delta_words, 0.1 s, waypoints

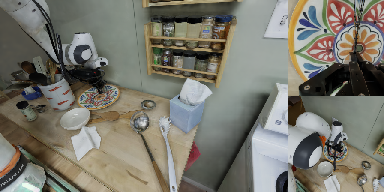R -312 478 728, 0 100 0, -91 0 42, 5. Camera 525, -5 59 81, 100 8 0

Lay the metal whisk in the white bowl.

R left 15 up 38 near 62 ccw 12 tipleft 7 close 5
